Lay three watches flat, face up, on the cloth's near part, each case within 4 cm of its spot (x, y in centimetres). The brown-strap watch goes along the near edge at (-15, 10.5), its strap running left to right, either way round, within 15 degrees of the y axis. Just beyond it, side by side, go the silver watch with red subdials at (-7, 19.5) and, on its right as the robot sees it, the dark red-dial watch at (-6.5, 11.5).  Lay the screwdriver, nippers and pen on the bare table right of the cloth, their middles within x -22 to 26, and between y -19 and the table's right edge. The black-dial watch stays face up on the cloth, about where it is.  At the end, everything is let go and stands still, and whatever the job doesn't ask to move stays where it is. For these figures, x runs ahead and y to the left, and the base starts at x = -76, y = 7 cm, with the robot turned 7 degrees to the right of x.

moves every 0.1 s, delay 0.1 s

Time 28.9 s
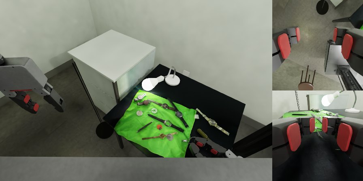C550 R577683305436516575577501564033e664599217 L393635332501600504600499500106e355573298 E500550

hold
hold
R500500500500500500513
hold
hold
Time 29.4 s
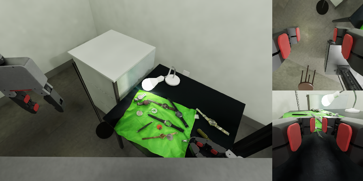C550 R577683305436516575577501564013e664599217 L393635332501600504600499500106e355573298 E500550

R500500500500500500512
hold
hold
R500499500500500500506
R500500500500500500512
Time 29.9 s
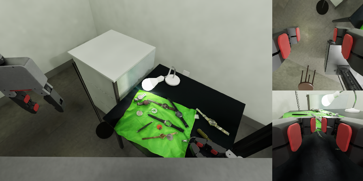C550 R577683305436516575576501564033e664599217 L393635332501600504600499500106e355573298 E500550

hold
hold
R500500500500500500511
hold
hold
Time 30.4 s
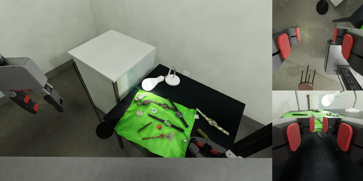C550 R577683305436516575576501564017e664599217 L393635332501600504600499500106e355573298 E500550

R500500500500500500508
R500499500500500500507
hold
hold
R500504500500500500511
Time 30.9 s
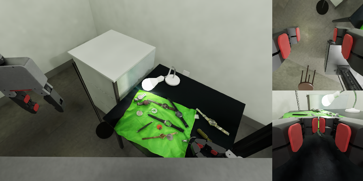C550 R577683305436516575576501564032e663600217 L393635332501600504600499500106e355573298 E500550

R500507500
R499507500
R500505500500500500507
R500504500500500500510
R500504500
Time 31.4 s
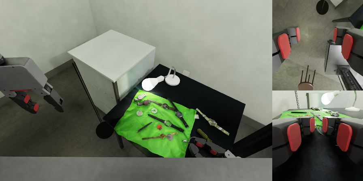C550 R578686305437516576577500564027e662602217 L393635332501600504600499500106e355573298 E500550

R499504500
R499503500500500500508
R500503500
R500503500
R500502500500500501505
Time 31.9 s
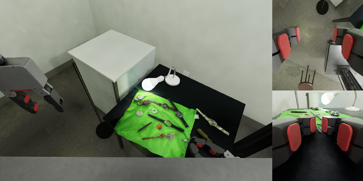C550 R578687306437516576577501564031e661603217 L393635332501600504600499500106e355573298 E500550

R500502499500500500484
R500501500500500500484
R500501500499500500496
R500500500500500500491
hold
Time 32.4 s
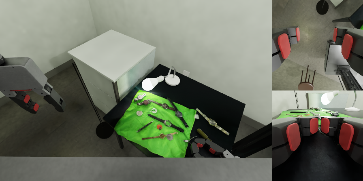C550 R577687306437515576577500564002e660604218 L393635332501600504600499500106e355573298 E500550

hold
hold
R500497500
R500494500
R500491500
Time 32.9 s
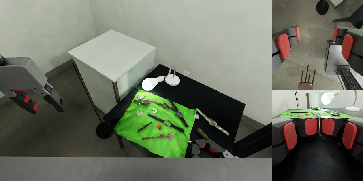C550 R577687305436515575576501564002e661604218 L393635332501600504600499500106e355573298 E500550

R500490500
R501494500
hold
hold
hold
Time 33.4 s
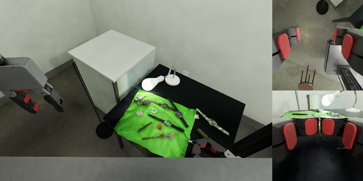C550 R577684305436515575576501565002e662601216 L393635332501600504600499500106e355573298 E500550

R500497495500502500500
R500495489500503500500
R499495486500503500500
R499497491
R502499492500502500500
R503500488500503500500
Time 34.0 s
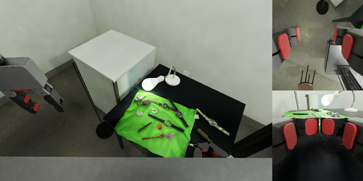C550 R577683300440516578579501561002e662600212 L393635332501600504600499500106e355573298 E500550

R504499487500504500500
R504499487500504500500
R504499487500503500500
R503500491
R505501492500502500500
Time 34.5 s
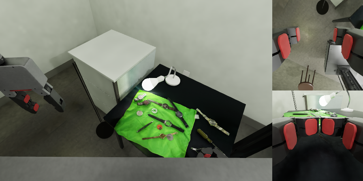C550 R579683293444516581582501557002e660600208 L393635332501600504600499500106e355573298 E500550

R507501490500504500500
R507501488500504500500
R507501488500503500500
R508501489500503500500
R507501490
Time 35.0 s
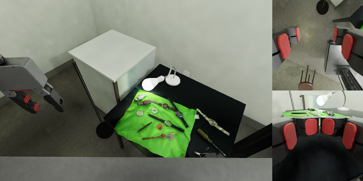C550 R583683288449516585586501551002e657601204 L393635332501600504600499500106e355573298 E500550

R507504491500502500500
R508506492
R508506491500502500500
R505503495
R501504499
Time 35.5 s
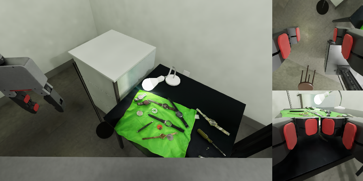C550 R587686283452516586587500549002e655603201 L393635332501600504600499500106e355573298 E500550

R500507500
R499504500500500500521
R500501500500500500521
R500500500500500500513
R500500500
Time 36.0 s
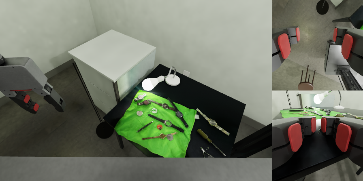C550 R587687283452516586588500548024e653605201 L393635332501600504600499500106e355573298 E500550

hold
hold
hold
hold
hold
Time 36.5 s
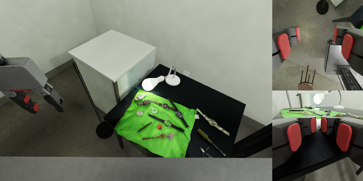C550 R587687283452516586588500548015e653605201 L393635332501600504600499500106e355573298 E500550

R500500500500500500505
R500500500500500500507
R500500500500500500509
R500500500500500500507
hold
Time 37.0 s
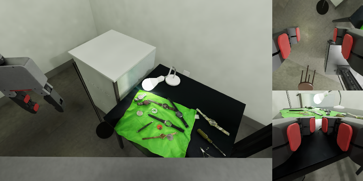C550 R587687283452516586588500548026e653605201 L393635332501600504600499500106e355573298 E500550

hold
hold
hold
R500500500500500500506
R500500500500500500508
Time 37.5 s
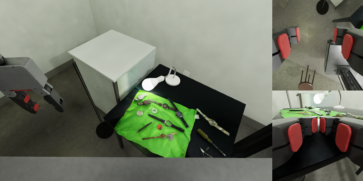C550 R587687283452516587588500548016e653605201 L393635332501600504600499500106e355573298 E500550

R500500500500500500509
R500500500500500500507
hold
hold
hold
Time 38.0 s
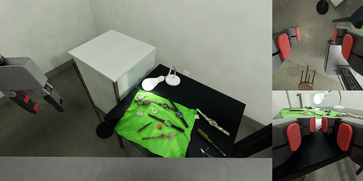C550 R587687284452516587588500548024e653605201 L393635332501600504600499500106e355573298 E500550

hold
hold
R500500500500500500510
hold
hold
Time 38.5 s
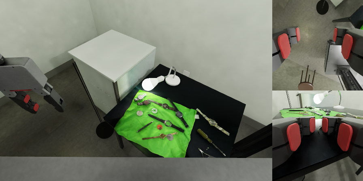C550 R587687284452516587588500548025e653605201 L393635332501600504600499500106e355573298 E500550

hold
hold
hold
R500500500500500500510
R500500500500500500508
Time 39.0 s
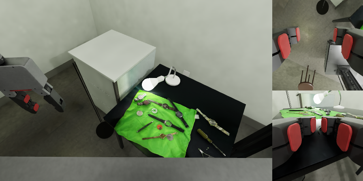C550 R587687284452516587588500548026e653605201 L393635332501600504600499500106e355573298 E500550

hold
hold
hold
hold
hold
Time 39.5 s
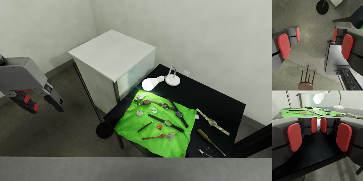C550 R587687284452516587588500548013e653605201 L393635332501600504600499500106e355573298 E500550

R500500500500500500509
R500500500500500500508
hold
hold
hold
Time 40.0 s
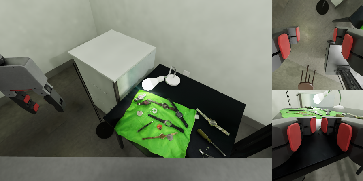C550 R587687284452516587588500548017e653605201 L393635332501600504600499500106e355573298 E500550

R500500500500500500505
R500500500500500500509
R500499500500500500508
hold
hold
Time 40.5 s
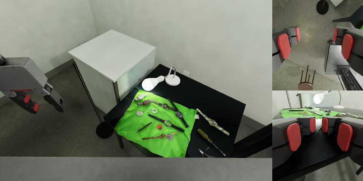C550 R587687284452516587588500548026e653605201 L393635332501600504600499500106e355573298 E500550

hold
hold
hold
R500500500500500500506
R500500500500500500509
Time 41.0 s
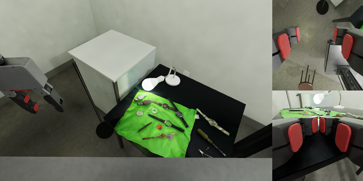C550 R587687284452516587588500548018e654604201 L393635332501600504600499500106e355573298 E500550

R500494500500500500516
R500488500
R500490500
R501491499500500501540
R500487499500500501540
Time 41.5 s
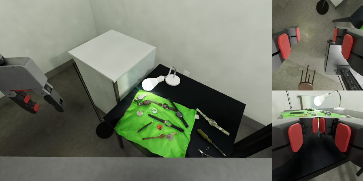C550 R587683283452515586587501549055e656601201 L393635332501600504600499500106e355573298 E500550

R500486500500500500540
R500487500500500500540
R501487500499500500521
R501486500499500500511
R501492500
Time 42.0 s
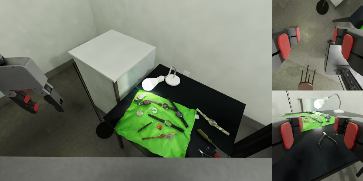C550 R587675284452515586587502548106e660596201 L393635332501600504600499500106e355573298 E500550

hold
hold
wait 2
R501499501e501499501
R505497505500498499500e506494505
R510494510499496499500e513486510
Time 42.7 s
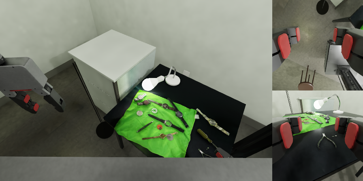C550 R588674284451516586587501549106e663591203 L393635332501600504600499500106e355573298 E500550

R514490514499495499500e517478515
R516486518498493498500e520471520
R516482522498491498500e523462525
R514478523497490497500e522457529
R511475524496489495500e520448532
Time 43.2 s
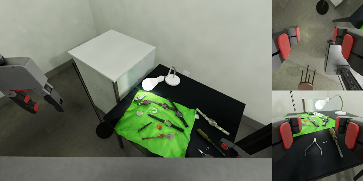C550 R596666294441521578580501561106e672575213 L393635332501600504600499500106e355573298 E500550

R505472523496487495500e515443535
R500470520495486494500e509440536
R494471516494486492500e502435536
R489473511494486491500e494435534
R486476505494486490500e487437533
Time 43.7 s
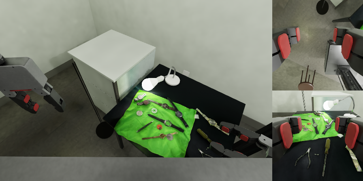C551 R594650305427535559562499578106e675544231 L392635332501600504600499500106e355573298 E500550

R482480499493485489500e480439531
R481486492492486489500e475442528
R483491488492488488500e471448524
R486495484493489488500e468453520
R488498483494490489500e469461517
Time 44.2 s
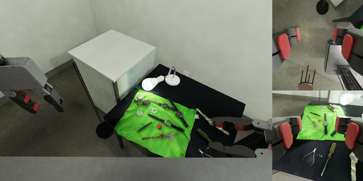C551 R584643300425557534542501591106e664516245 L392635332501600504600499500106e355573298 E500550

R491501483494492490500e471468513
R494502485495494491500e474474509
R496502488497496493500e480482506
R498501493498498496500e489490503
R500501497e496497502
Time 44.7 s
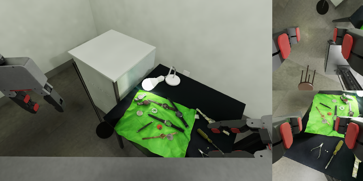C551 R581644293431569522533503594106e653503250 L392635332501600504600499500106e355573298 E500550

hold
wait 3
L501500500e500500500
L505503499499502499500e501502500
L512507498499505497500e501505500
L518510497498507496500e502509499
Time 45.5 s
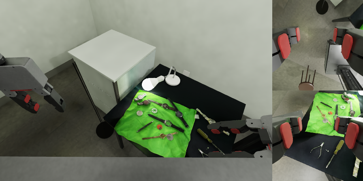C551 R581644293431569521533503594106e652502250 L394636332502600503600498497106e355574298 E500550

L524513496498509495500e504511500
L530515495498511493500e504513499
L534518492497512492500e504516498
L539519490497514490500e505518497
L544519489498515489500e506520496
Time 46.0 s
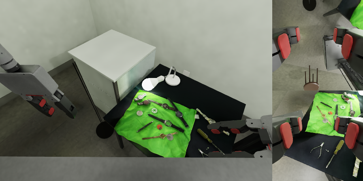C551 R581644293431569521533503594106e652502250 L411645328516599496596484476106e357581297 E500550

L548519488498516488500e507521496
L552519485498517486500e507523494
L554517484499516485500e507525492
L557516482500516484500e508526491
L559513481501517482500e509527489
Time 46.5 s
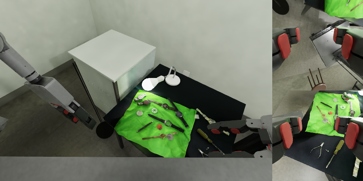C551 R581644293431569521533503594106e652502250 L439655320538591486577460449106e361593294 E500550

L560510481501516481500e510527488
L560508482502515481500e510527486
L561505482504514480500e510528483
L560501483505512479500e510529480
L558498485506510478500e510529478
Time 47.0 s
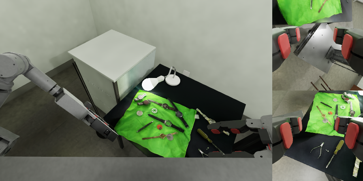C551 R581644293431569521533503594106e652502250 L471658311564573476540442429106e366608286 E500550

L556496487507508478500e510528475
L553494490508506479500e510527474
L550492494509504479500e511525473
L546491498510502479500e511524471
L542491502511499481500e511523470
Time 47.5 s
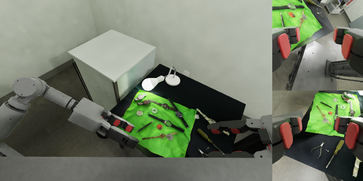C551 R581644293431569521533503594106e652502250 L499655306586546478508445417106e372621272 E500550

L537493505511497483500e511521468
L532494509511495484500e512519468
L527496512511493485500e512517467
L522499514512492488500e511515467
L517502515511491490500e511513467
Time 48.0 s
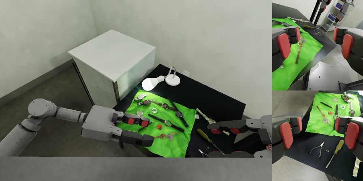C551 R581644293431569521533503594106e652502250 L515652311597523494503464407106e378631255 E500550

L513505517511490492500e511511467
L509509517511489494500e511509467
L505512517510488496500e510507467
L501515517509488498500e510505469
L497518516508488499500e510503471
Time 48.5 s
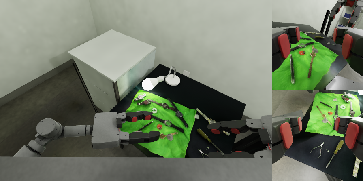C551 R581644293431569521533503594106e652502250 L520657321598511518520483404106e383635239 E500550

L495521514507489500500e509502472
L493522512506490502500e509501474
L491522510506490503500e508500475
L491523508505491504500e507499476
L491522506504492504500e507498479
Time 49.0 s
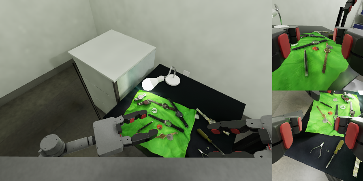C551 R581644293431569521533503594106e652502250 L516668327592511538538495408106e388636225 E500550

L490521504504492504500e506498481
L491519503503494504500e504498484
L492516502502495504500e504498488
L494512501502496503500e503498489
L496509500501497502500e503499493
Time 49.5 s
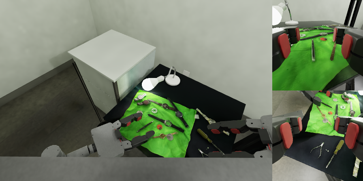C551 R581644293431569521533503594106e652502250 L511678329586516549549504413106e390635218 E500550

L498505500e502499496
L499502500e501500499
hold
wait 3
L500505503500500501493
L501511505500500501493
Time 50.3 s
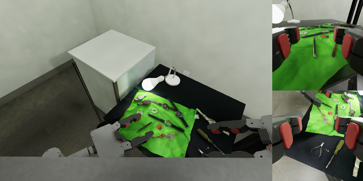C551 R581644293431569521533503594106e652502250 L511680329585516549549504413092e391635216 E500550

L501513505500500501487
L501511505500500501487
L501508503500500500487
L500507501500500500487
L500506500
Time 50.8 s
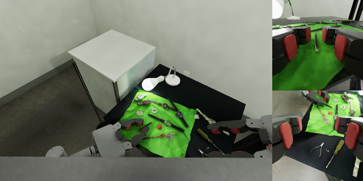C550 R581644293431569521533503594106e652502250 L511686331585518550550505413070e393636219 E500550

L500505500500500500487
L500504500500500500487
L500503501
L500501500500500500487
L500498500500500500487
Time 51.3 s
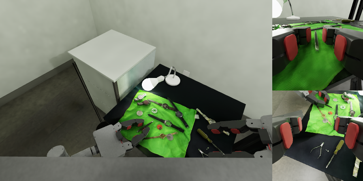C550 R581644293431569521533503594106e652502250 L511687332585517549549505413025e394636220 E500550

L500499500500500500488
L500500500500500500487
L500500500500500500496
L500500500500500500489
L500500500500500500496
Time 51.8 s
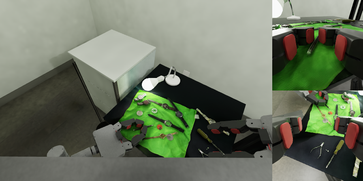C550 R581644293431569521533503594106e652502250 L511686332585517550550505413003e394636220 E500550

hold
hold
hold
hold
L500495500
L500490500
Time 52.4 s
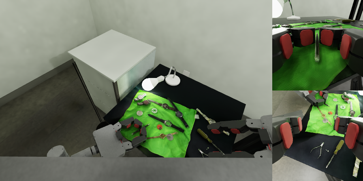C550 R581644293431569521533503594106e652502250 L511687332585518550550505413002e394636220 E500550

L499489500
L500487499
L499487499
L499491500
L500497500
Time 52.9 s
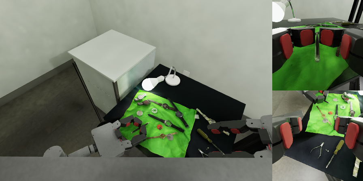C551 R581644293431569521533503594106e652502250 L510680332585517550550505413002e391635218 E500550

hold
hold
hold
L506500498e501500501
L523497491499501498499e504501503
L543494481499503496499e508503508
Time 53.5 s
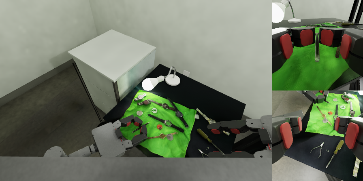C551 R581644293431569521533503594106e652502250 L514679331585517550550504413002e392636219 E500550

L561492470499505496499e512504511
L573492459498507496499e515504513
L579492447498508497499e517504515
L579493437499509499499e518503514
L571495434500508500499e519502514
